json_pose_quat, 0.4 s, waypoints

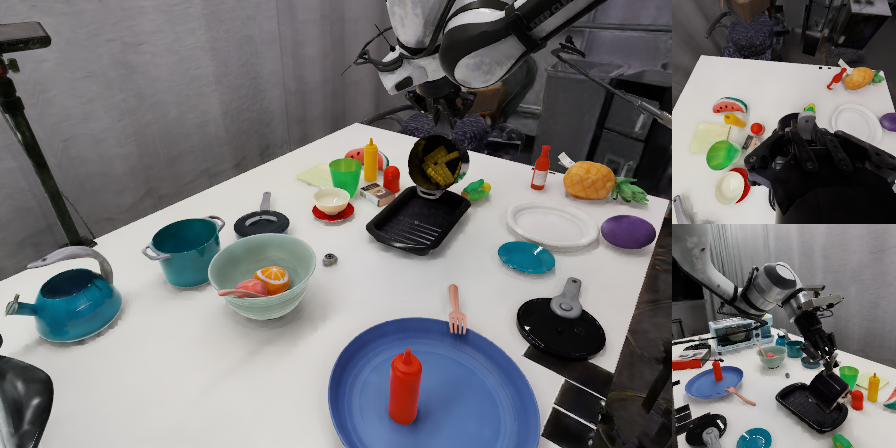R 691 -182 204, 7 -62 -79, -99 -12 0, 27. Camera 311 588 487, 56 -63 -53, -76 -65 -3
{"arm": {"position": [0.691, -0.182, 0.204], "rotation": [0.219, 0.707, -0.627, 0.244], "gripper": 0.027}}

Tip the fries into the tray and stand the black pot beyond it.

{"arm": {"position": [0.694, -0.182, 0.203], "rotation": [0.220, 0.706, -0.627, 0.246], "gripper": 0.000}}
